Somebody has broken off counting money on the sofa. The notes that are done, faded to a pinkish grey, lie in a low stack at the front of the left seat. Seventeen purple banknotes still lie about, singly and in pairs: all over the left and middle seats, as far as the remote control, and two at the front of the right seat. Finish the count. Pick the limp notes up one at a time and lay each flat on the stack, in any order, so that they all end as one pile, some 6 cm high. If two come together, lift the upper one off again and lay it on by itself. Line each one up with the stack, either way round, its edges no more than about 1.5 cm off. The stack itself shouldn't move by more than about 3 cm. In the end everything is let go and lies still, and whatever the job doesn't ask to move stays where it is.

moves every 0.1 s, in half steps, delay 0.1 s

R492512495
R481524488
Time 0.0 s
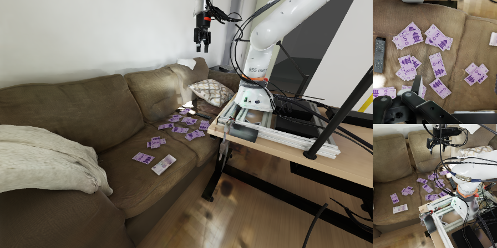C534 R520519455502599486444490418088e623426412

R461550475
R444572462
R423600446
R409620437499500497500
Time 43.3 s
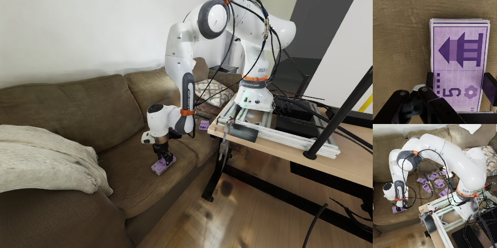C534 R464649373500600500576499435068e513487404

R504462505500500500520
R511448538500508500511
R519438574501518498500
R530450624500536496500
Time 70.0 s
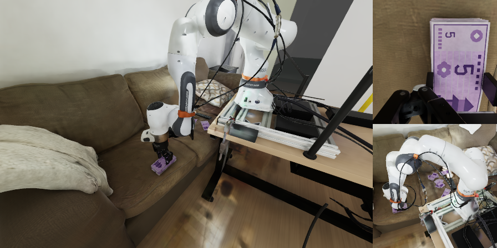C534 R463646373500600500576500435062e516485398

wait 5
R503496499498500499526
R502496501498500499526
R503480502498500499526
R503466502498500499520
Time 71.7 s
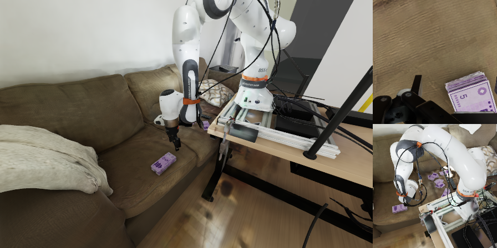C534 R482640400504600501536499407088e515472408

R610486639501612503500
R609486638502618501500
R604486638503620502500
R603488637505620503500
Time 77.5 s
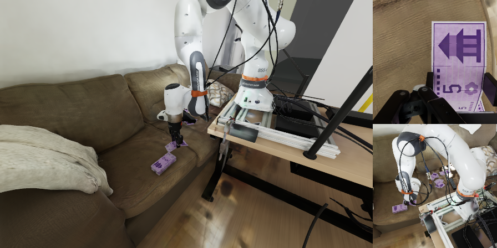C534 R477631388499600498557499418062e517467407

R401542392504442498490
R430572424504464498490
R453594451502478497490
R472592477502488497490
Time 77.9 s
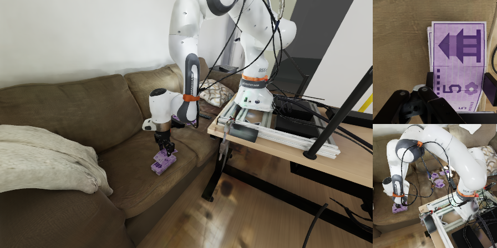C534 R466635374499600499573500432062e517474403

R483580494502492497490
R484552499502494497490
R484528499501494498490
R484512499501494498490
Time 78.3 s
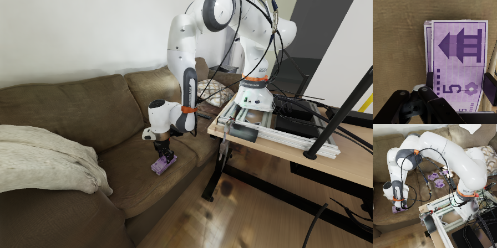C534 R465645373500600499574500433062e515482401

R487506501501494498490
R489504502501494498490
R493506503502494497490
R495506504
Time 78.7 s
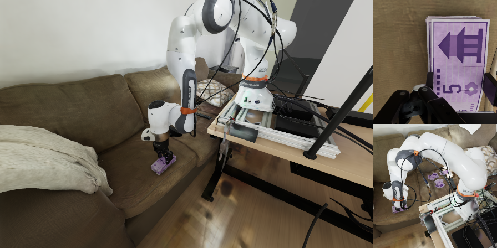C534 R464645372499600499575500434062e515483401

R495506504
R498504503
hold
hold
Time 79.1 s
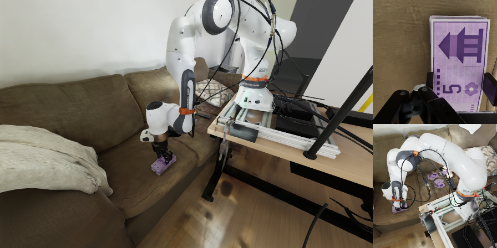C534 R463645373500600500576500435062e514484401

hold
hold
R502498497
R502498497
R502498497
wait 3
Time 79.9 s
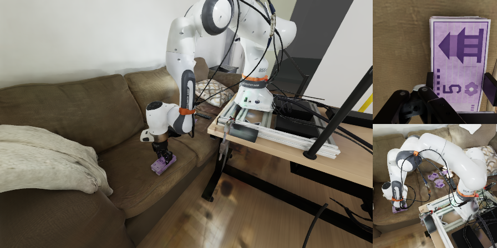C534 R463646373501600500576499435062e514484401

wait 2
R500498500500500500526
R500498500500500500526
R501482503500500500526
R502464504500500500519
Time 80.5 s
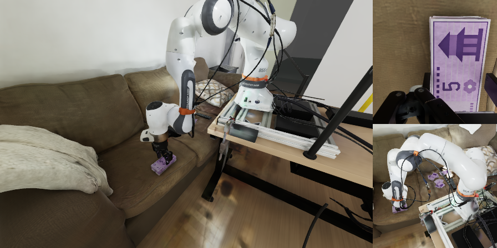C534 R463646373501600500576499435076e514484402

R511448535500506500511
R526436567501512498500
R544444616499522497500
R558454651499530497500
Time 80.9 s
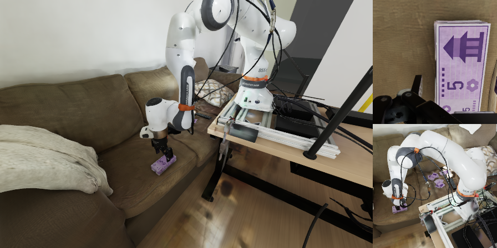C534 R464641379502600500573499432087e514479406

R565470672500540500500
R569482682500546500500
R570490680501552503500
R569492675501558503500
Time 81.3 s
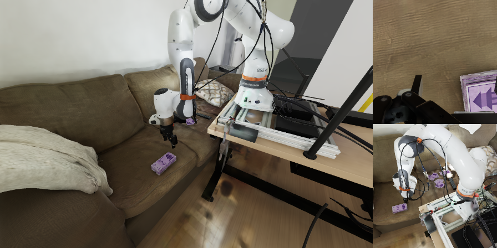C534 R473640406505600500559497419087e512474418

R565492672502562504500
R564490671503564502500
R561490672503564502500
R558490673503564502500
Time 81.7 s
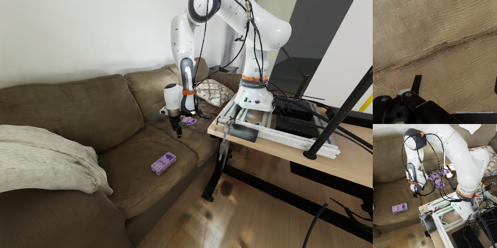C534 R482642432506600500533498406087e511473434

R555490673505564503500
R554492675505564503500
R554492675507562504500
R555496673508560503500
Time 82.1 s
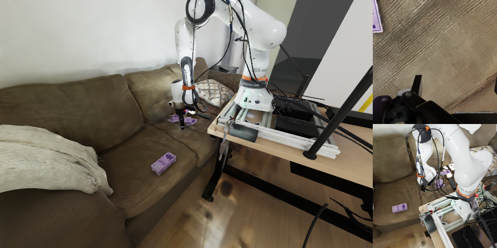C534 R491642459508600499504499400087e514473451

R555502673508554503500
R555508670508550503500
R548528654505542503500
R541548640505536503500
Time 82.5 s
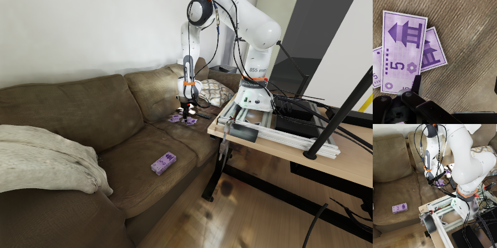C534 R500643484508600500479501402087e519475467

R529570599504522500500
R518586564504510500500
R507580530
R500570514
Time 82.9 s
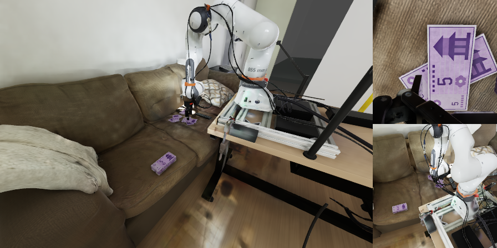C534 R505651496508600499470502405087e522481477

R495546511
R494526513
R492512512
R492506512
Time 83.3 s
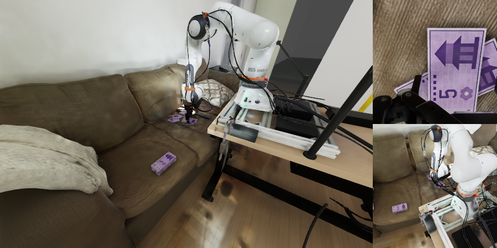C534 R505657496508600499470502405087e522487477

R495504511
R496504510
R499504509
R500504507
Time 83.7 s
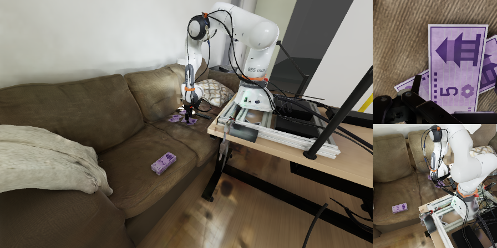C534 R504657497508600500470502405087e521488477

R501504506
R502502504
hold
hold
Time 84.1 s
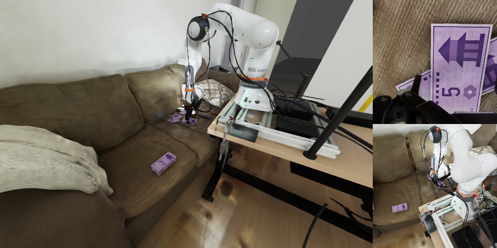C534 R504657497507600501471503404087e521488477

hold
hold
hold
R500498500498500499483
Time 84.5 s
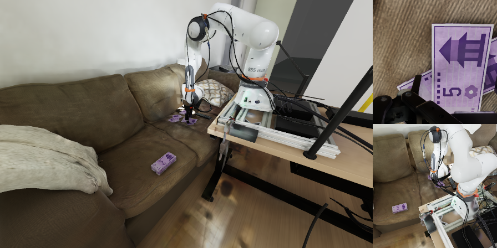C534 R504657497507600501470503405087e521488476

R500498500498500499483
R500498500498500499460
R501498498498500499460
R501498498498500499460
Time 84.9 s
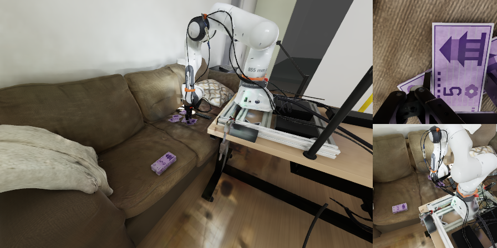C534 R504657498507600501470503405062e521488476

R501498498498500499460
R502482497498500499460
R502464497498500499460
R497432479498496499490
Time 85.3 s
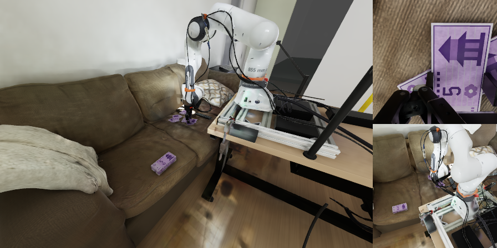C534 R504657498507600502470504405062e521487476

R493402460498492499490
R479394406496482500490
R468394361496472500490
R460416325494462498490
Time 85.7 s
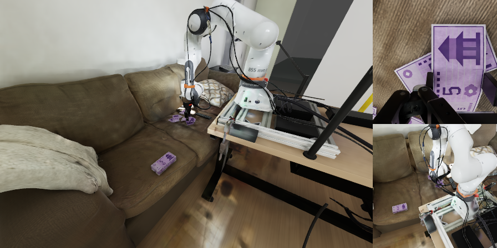C534 R499647490505600501476502403062e519479470

R458436309496454500490
R459452308497450501490
R459462315497448501490
R456466320498444503490
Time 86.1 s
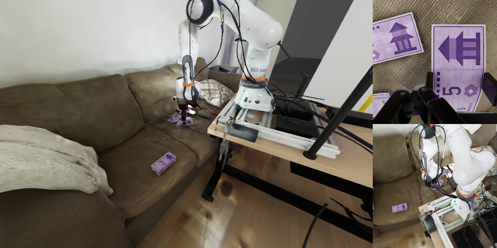C534 R491641461506600500501500400062e515472453

R453466325497442505490
R452466327497440505490
R451468328497438505490
R448468329498438503490
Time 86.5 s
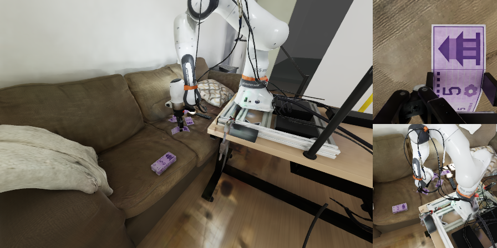C534 R483638434503600499531498405062e512469435

R445472330499438502490
R445472330502442501490
R442474330502444501490
R442478330502448501490
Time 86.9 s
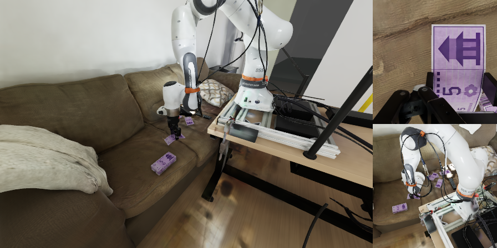C534 R475634406501600499557498418062e514468419

R441482332502452501490
R446502347502462501490
R448524362503470499490
R462558404503482499490
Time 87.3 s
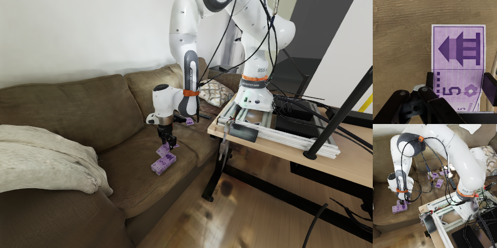C534 R467631381500600498572499431062e516470408

R472586440503488499490
R483588475
R487580494
R488554500
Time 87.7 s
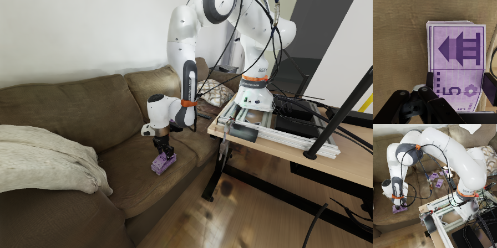C534 R466641373501600499575498434062e515478403

R487530501
R488514500
R490506501
R493504503
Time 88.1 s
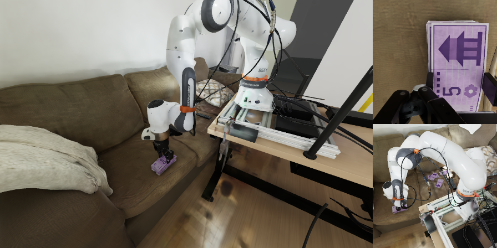C534 R465644373501600499575499434062e514483403

R495504504
R498506503
R499504502
hold
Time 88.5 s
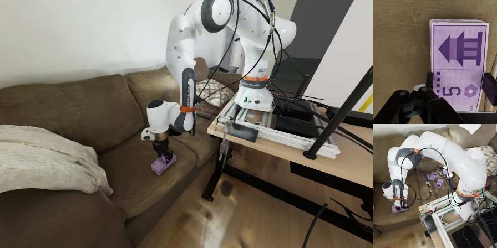C534 R464644373500600499577499436062e514483403

hold
hold
hold
hold
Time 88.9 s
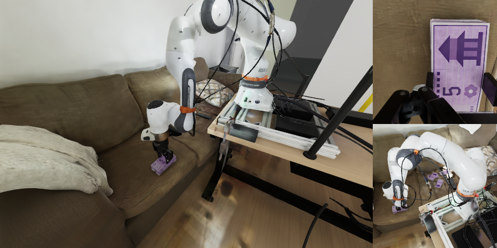C534 R464645373500600500576499435062e514483403

hold
hold
R502500501500500500526
R502498501500500500526
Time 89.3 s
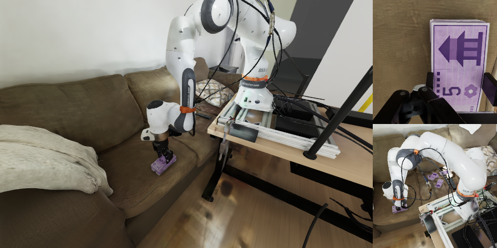C534 R464645373500600500576499435062e514483403

R502482501500500500526
R502466504500500500520
R512450536500510500511
R523436567501520498500
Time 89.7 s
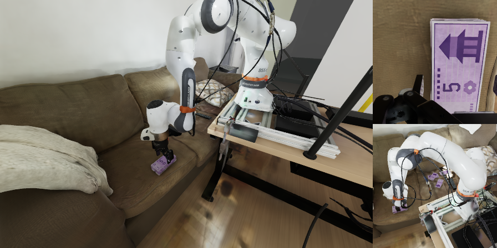C534 R463644374500600500575500434088e514481404

R543442618499540497500
R557452653499556497500
R565468672498574499500
R571482678497584501500
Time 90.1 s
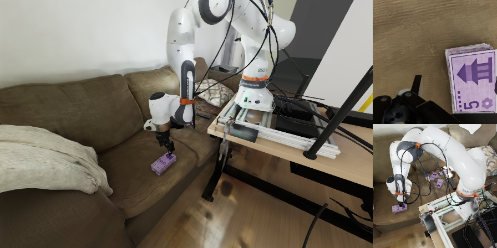C534 R468639393503600502558500418088e513476411

R572488674497594501500
R571490671499602502500
R568490669501608503500
R563488669503612502500
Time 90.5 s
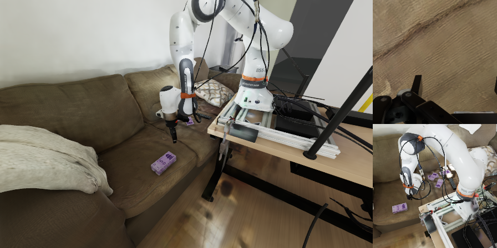C534 R477641420505600501512500401088e511473424

R562488670503614502500
R559488671505614503500
R559490671505612503500
R559492671507612504500
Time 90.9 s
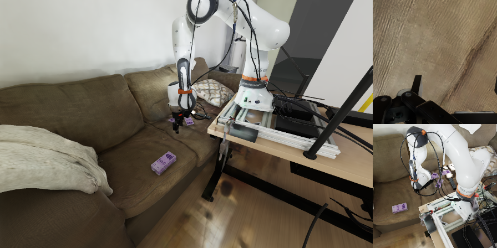C534 R486642447507600501456504410088e511473439

R559496668507606504500
R559500668508602503500
R557508667508594503500
R556514669508588503500
